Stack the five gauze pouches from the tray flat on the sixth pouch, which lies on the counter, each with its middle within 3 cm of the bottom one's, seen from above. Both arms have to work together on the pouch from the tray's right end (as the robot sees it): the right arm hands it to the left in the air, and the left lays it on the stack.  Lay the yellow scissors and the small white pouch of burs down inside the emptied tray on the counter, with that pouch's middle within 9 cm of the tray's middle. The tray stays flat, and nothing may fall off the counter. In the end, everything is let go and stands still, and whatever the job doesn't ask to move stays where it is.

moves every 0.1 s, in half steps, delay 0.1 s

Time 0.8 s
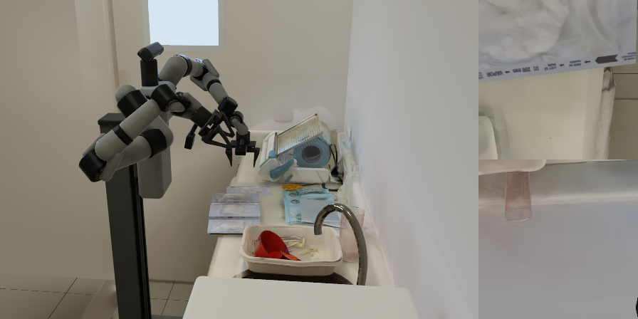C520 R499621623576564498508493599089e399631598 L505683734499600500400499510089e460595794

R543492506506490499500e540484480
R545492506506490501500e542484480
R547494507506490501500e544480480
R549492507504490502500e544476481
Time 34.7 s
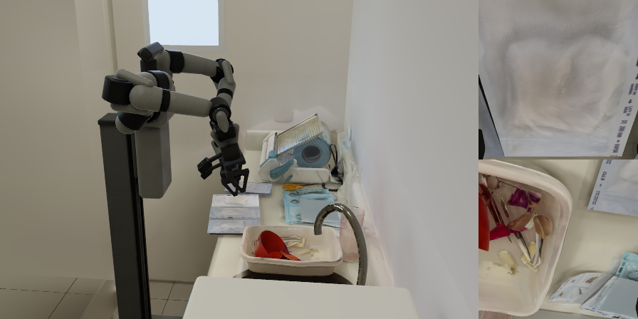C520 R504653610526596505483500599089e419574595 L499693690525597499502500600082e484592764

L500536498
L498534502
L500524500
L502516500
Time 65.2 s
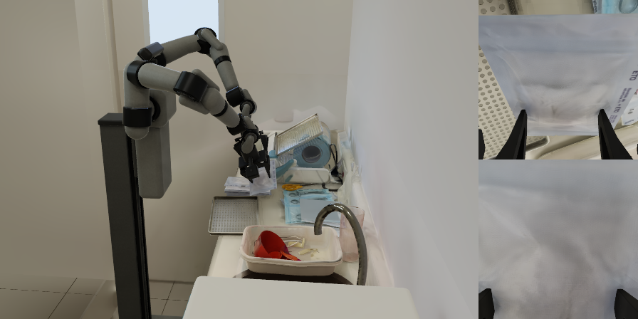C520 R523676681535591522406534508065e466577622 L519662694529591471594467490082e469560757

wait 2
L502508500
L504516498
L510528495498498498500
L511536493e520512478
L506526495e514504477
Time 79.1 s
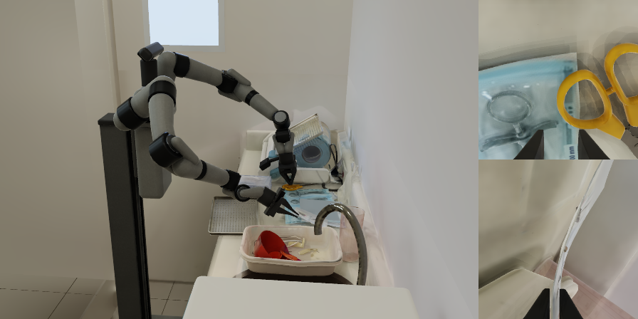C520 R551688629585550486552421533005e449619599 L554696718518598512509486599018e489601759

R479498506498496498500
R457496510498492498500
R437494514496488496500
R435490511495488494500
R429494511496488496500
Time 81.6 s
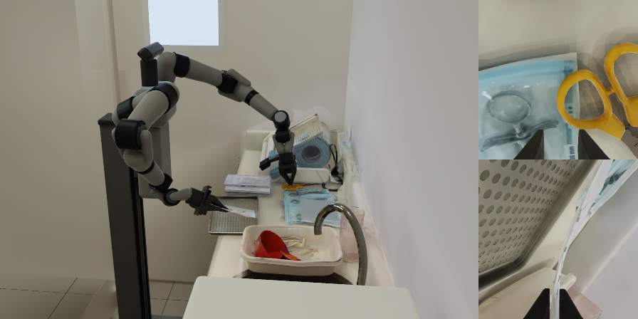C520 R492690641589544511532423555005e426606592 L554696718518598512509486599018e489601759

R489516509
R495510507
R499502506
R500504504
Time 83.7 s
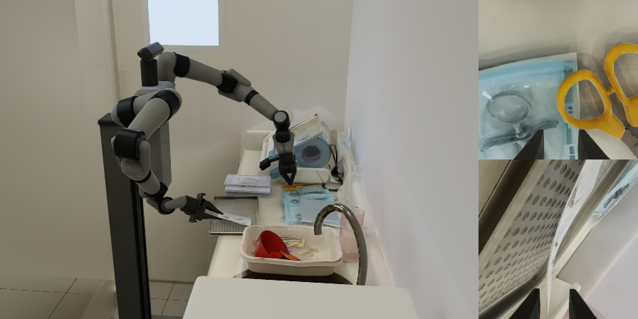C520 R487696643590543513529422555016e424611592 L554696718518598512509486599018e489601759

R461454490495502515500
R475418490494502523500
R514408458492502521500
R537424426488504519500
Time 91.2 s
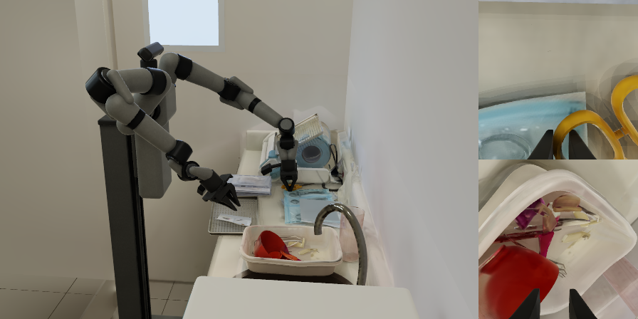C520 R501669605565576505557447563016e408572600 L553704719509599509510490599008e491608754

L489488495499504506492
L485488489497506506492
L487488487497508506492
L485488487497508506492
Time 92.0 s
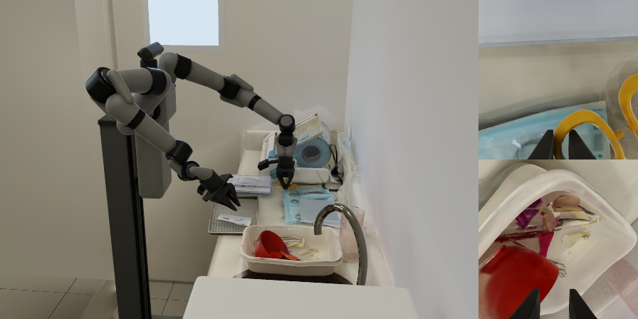C520 R501669605565576505557447563016e408572600 L548700714503600506519494598008e492605753

L489484473506512499492
L490484481510508501492
L495484490516506502492
L500482496520504502492
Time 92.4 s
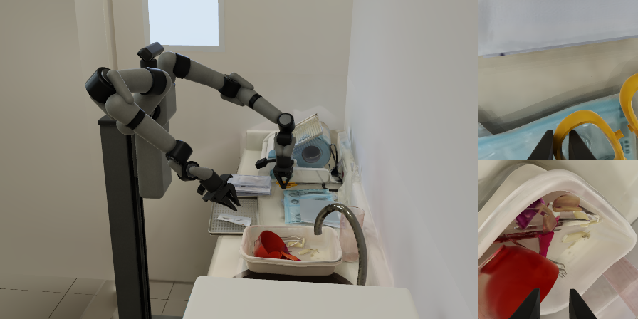C520 R501669605565576505557447563016e408572600 L546697710503599511525488596008e492603751

L500484498520502502492
L498488496512502501492
L500490498
L500466502505502491492
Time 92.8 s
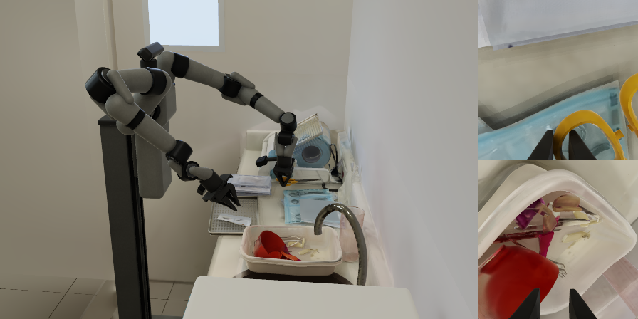C520 R501669605565576505557447563016e408572600 L546694709502598521526479594008e493601746

L500440502509500485492
L506452501505500487492
L509478507501498494492
L505498508
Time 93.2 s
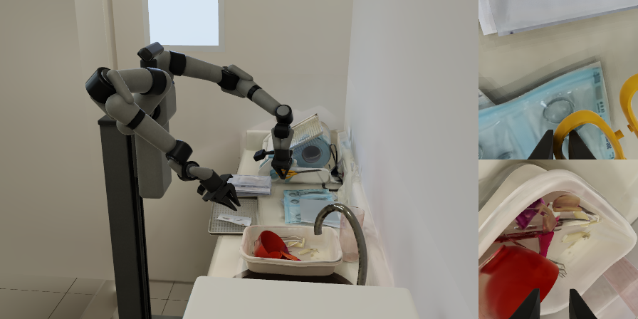C520 R501669605565576505557447563016e408572600 L546686709509597525526474593008e492595748

L500502504
hold
hold
L492504497500508500492
L483504494500516500492
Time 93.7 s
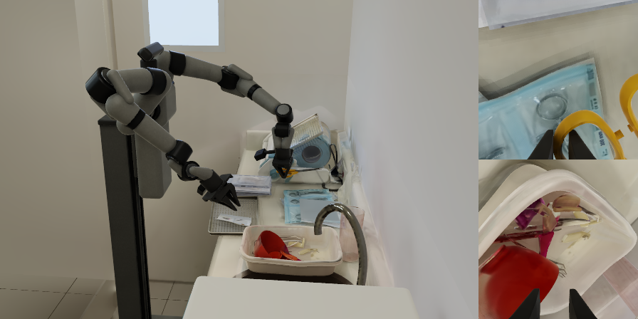C520 R501669605565576505557447563016e408572600 L546686710509596525526474593008e491595749

L471504489500528500492
L463504488502536500493
L459504488502540500493
L462500486500540500493
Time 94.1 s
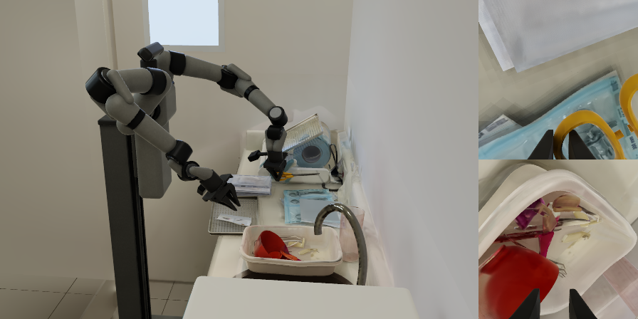C520 R501669605565576505557447563016e408572600 L539688706514597522544474586008e491594751

L463500490500538500492
L463502490502538500493
L461502490502540500493
L460502486502540500493
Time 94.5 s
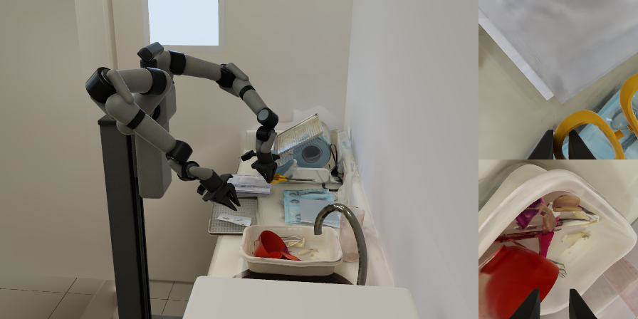C520 R501669605565576505557447563016e408572600 L531688703519597517566474570008e490594754

L461504488502538500493
L459506488500538500493
L459506488500538500493
L457508488502538502493
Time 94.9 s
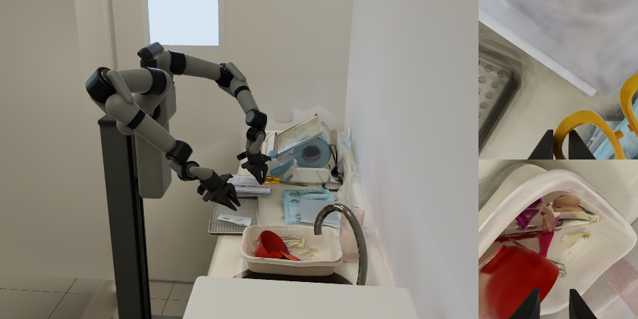C520 R501669605565576505557447563016e408572600 L523688699525596511583473550008e489594756

L457510488502538502493
L456508486502540502493
L457510488502540502493
L456510486500538502493
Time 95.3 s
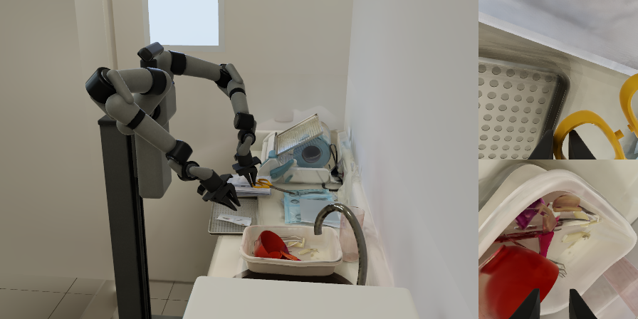C520 R501669605565576505557447563016e408572600 L515690696527596504593473524008e488595758

L458510486500538500493
L458510486502538500493
L460508482500538500493
L464502478498538498493
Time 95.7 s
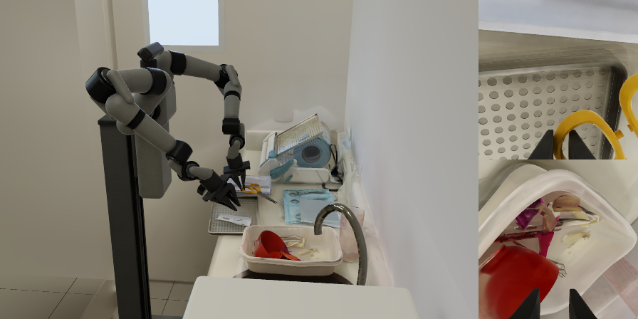C520 R501669605565576505557447563016e408572600 L505693694525597498597475498008e488595757

L464506478498540500493
L464512481500538502493e500454458
L479506486500524500493e498452456
L499508490498512504493
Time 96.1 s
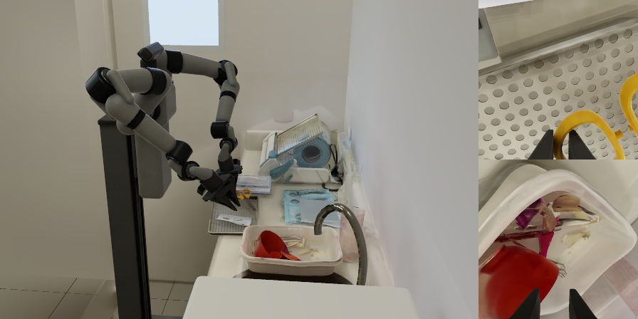C520 R501669605565576505557447563016e408572600 L496696691522597491594476474008e488591753

L505516491497506508493
L500522496497508508493e501486474
L492522499499508508493e499480466
L498512498501506506493
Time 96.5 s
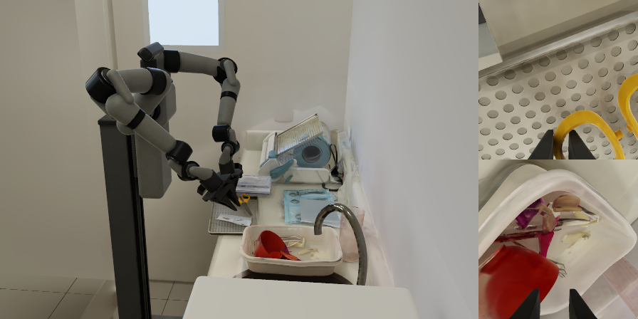C520 R501669605565576505557447563016e408572600 L495700690516598488593481469008e488588748

L507504493498502504493
L502508496e497484474
L504510498498500504493e497480468
L504508500498502504493
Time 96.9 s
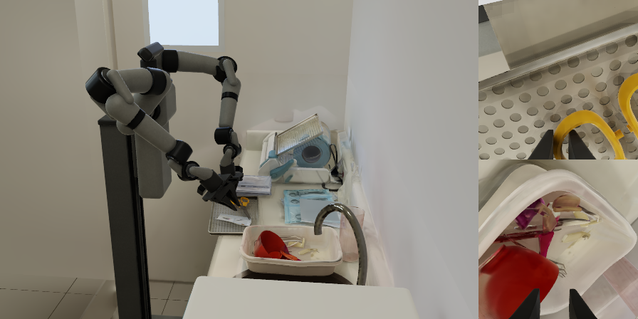C520 R501669605565576505557447563016e408572600 L495702689511598487594485468008e488586744

L508508499
L504506502
Le498488480
Le498488480
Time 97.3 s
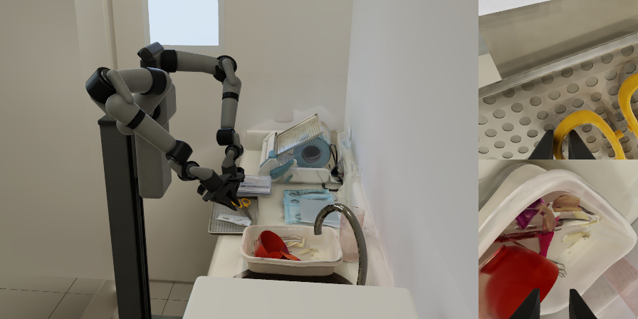C520 R501669605565576505557447563016e408572600 L496703689510599486594486469008e488585742

hold
L506498499
L504498500
hold
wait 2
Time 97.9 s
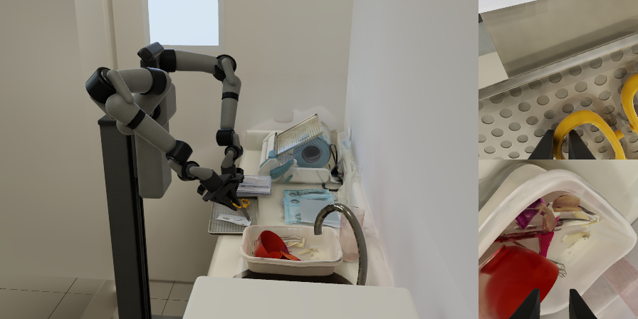C520 R501669605565576505557447563016e408572600 L495703689509599486594487468008e487584740

hold
hold
hold
L500502500500500502514
L500502500500500502511
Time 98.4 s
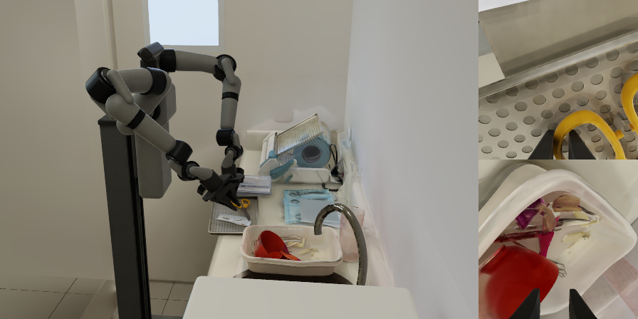C520 R501669605565576505557447563016e408572600 L496703689510599486594486468008e487583740

L498500500500500502509
L494500501
L496500500
hold
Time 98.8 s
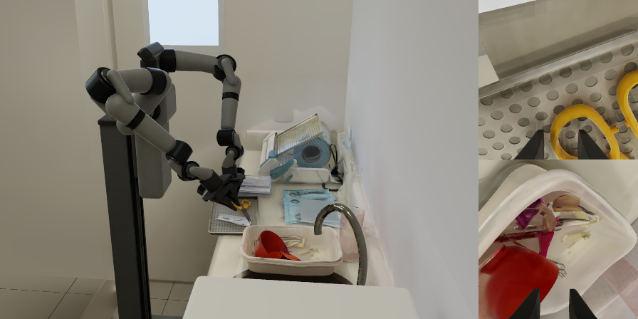C520 R501669605565576505557447563016e408572600 L496703689510599486594486468018e487583740

L496488502
L496476504
L501448508
L505430514500498502500
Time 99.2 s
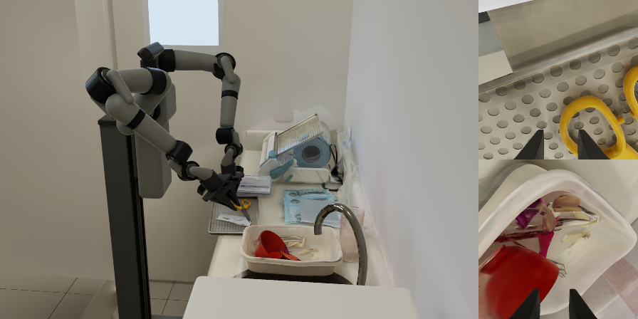C520 R501669605565576505557447563016e408572600 L495701690509599487594488467018e486580741

L514412519e453416511
L524402522e443410512
L529398525
L527402533
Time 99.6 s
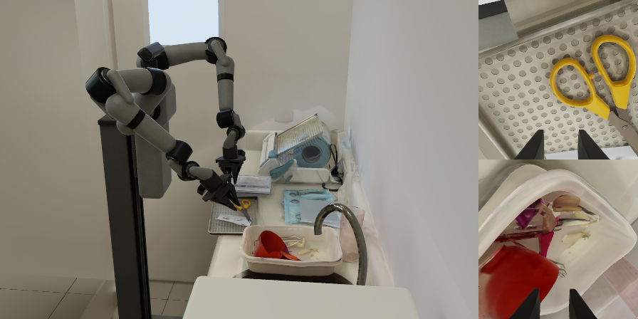C520 R501669605565576505557447563016e408572600 L496683693507599486594489468018e478566743

L518440518
L511478507e482482500
Le495494494
hold
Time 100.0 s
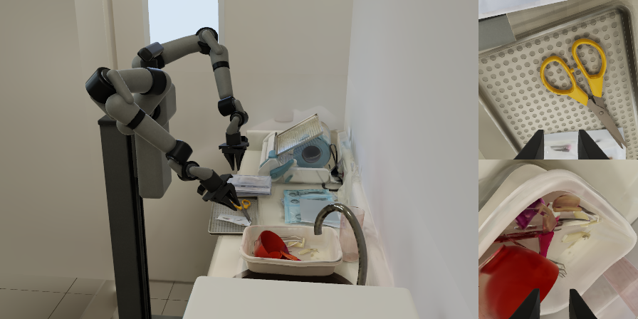C520 R501669605565576505557447563016e408572600 L499673697508599486594488469018e471559746

hold
hold
hold
hold
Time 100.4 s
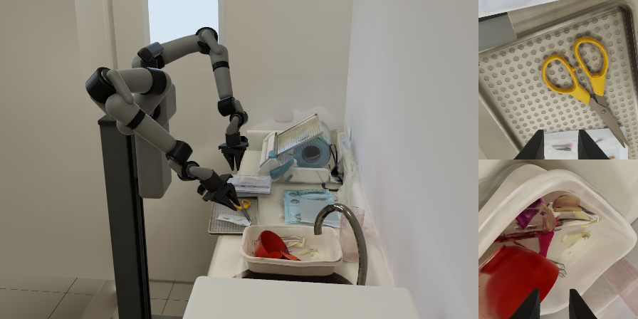C520 R501669605565576505557447563016e408572600 L499673697508599486594488468018e471558746

hold
hold
hold
hold
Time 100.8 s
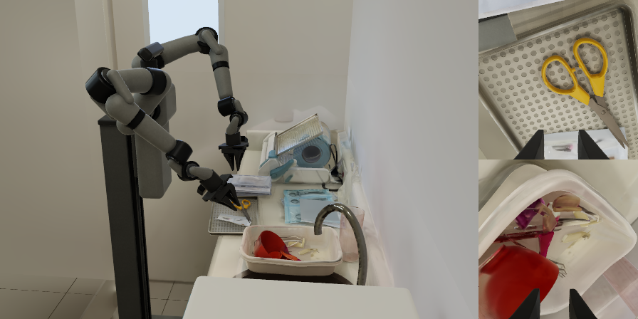C520 R501669605565576505557447563016e408572600 L499673697508599486594488468018e471558746

hold
hold
hold
hold
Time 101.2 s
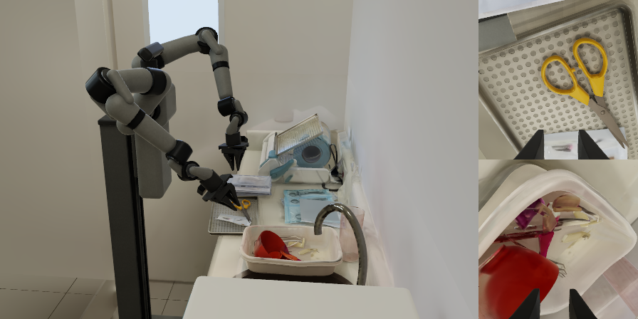C520 R501669605565576505557447563016e408572600 L499673697508599486594488468018e471558746

done
